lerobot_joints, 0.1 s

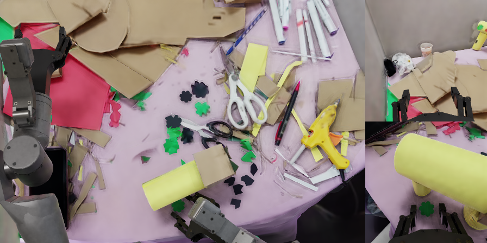R joints -42 8 -27 -109 -21 14 11, 217 34 24, 60 56 -57, 68 -73 1, 38. L joints -1 7 0 -103 -6 30 -9, 570 218 204, 95 -15 -27, -16 -99 0, 72. Camera 172 45 1039, 21 -5 -98, -22 -97 0
{"right_j1.pos": -42.5, "right_j2.pos": 7.7, "right_j3.pos": -27.4, "right_j4.pos": -109.3, "right_j5.pos": -21.1, "right_j6.pos": 13.6, "right_j7.pos": 11.1, "right_grip.pos": 53, "left_j1.pos": -0.6, "left_j2.pos": 7.4, "left_j3.pos": -0.2, "left_j4.pos": -103.0, "left_j5.pos": -6.0, "left_j6.pos": 29.5, "left_j7.pos": -8.7, "left_grip.pos": 100}

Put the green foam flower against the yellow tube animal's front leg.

{"right_j1.pos": -40.9, "right_j2.pos": 8.0, "right_j3.pos": -28.6, "right_j4.pos": -107.5, "right_j5.pos": -19.7, "right_j6.pos": 13.3, "right_j7.pos": 9.6, "right_grip.pos": 52, "left_j1.pos": -0.6, "left_j2.pos": 7.4, "left_j3.pos": -0.2, "left_j4.pos": -103.0, "left_j5.pos": -6.0, "left_j6.pos": 29.5, "left_j7.pos": -8.7, "left_grip.pos": 100}
